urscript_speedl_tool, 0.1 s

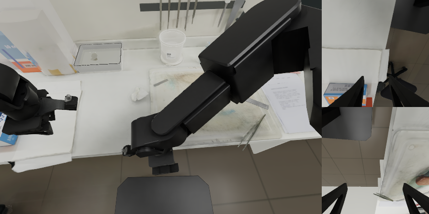R 31 449 106, 37 93 4, -10 0 99, 87. L -301 364 154, -8 100 -1, 23 1 -97, 40. Base. Camera 543, 1 86 51, 100 -1 0

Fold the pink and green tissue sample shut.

speedl(in_tool([0.000, 0.000, 0.000, 0.00, 0.00, 0.00]), a=5) # right
rq_move(30) # right
speedl(in_tool([0.000, 0.000, 0.000, 0.00, 0.00, 0.00]), a=5) # left
rq_move(152) # left
set_base([0.051, 0.001, 0.00])
